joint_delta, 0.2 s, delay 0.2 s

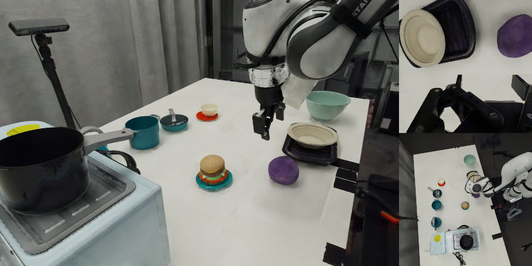R joints -5 1 -4 -143 -34 140 27, 451 -129 124, -4 -36 -93, 14 92 -36, 80. Camera 275 499 441, 49 -74 -46, -84 -54 -4

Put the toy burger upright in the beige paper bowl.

R523593560641753483393508
